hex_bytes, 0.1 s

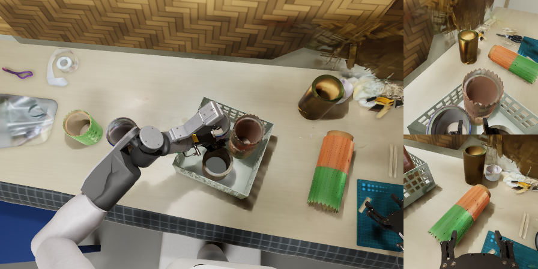R 501 822 38, -22 58 79, 96 0 27, 70. L 56 814 234, 70 65 30, 42 -3 -91, 37. Camera 1010, 0 96 27, 100 0 0

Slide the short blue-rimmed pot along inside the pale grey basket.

8008008008008008000007FA7E37FD8167D381B7C3
